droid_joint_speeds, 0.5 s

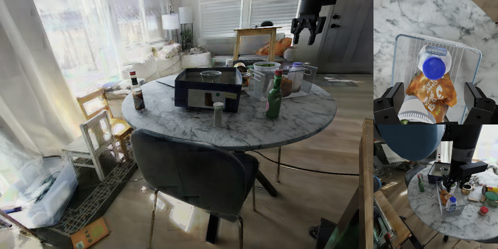R joints -236 -75 91 -106 -90 63, 437 -415 232, 0 1 -100, -87 48 0, 64. Camera 277 586 334, 58 -66 -49, -77 -63 -7

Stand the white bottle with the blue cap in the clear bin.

[0.00, 0.00, 0.01, -0.01, 0.00, 0.00, 0.25]
